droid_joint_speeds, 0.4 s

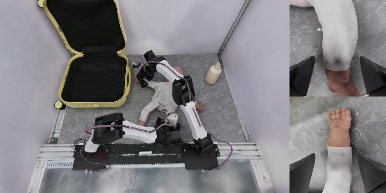R joints 28 147 133 -53 -24 -32, 469 4 27, 12 53 -84, 91 -40 -12, 81. L joints -87 118 74 -19 -47 -55, 129 -130 28, 74 -27 -61, -34 -94 1, 82. Camera -181 -8 937, 50 1 -86, 0 -100 -1

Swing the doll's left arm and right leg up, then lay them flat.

[-0.07, -0.46, -0.50, 0.16, -0.04, -0.02, 0.00, 0.01, -0.17, 0.04, -0.20, 0.02, 0.05, 0.06]
